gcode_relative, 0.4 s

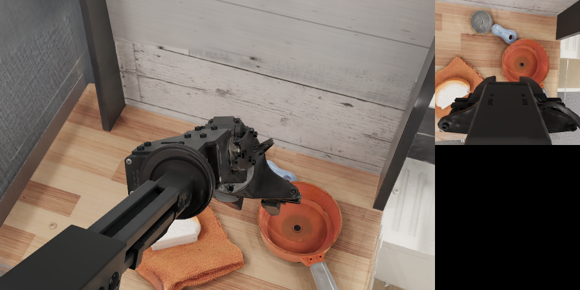R 302 -23 88, 35 -16 -92, 5 -98 18, 28. Camera -6 -95 616, 55 20 -81, 34 -94 0

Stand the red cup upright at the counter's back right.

G91 G1 X0.0 Y0.0 Z2.7 A0.0 B-0.3 C0.0 S28.0
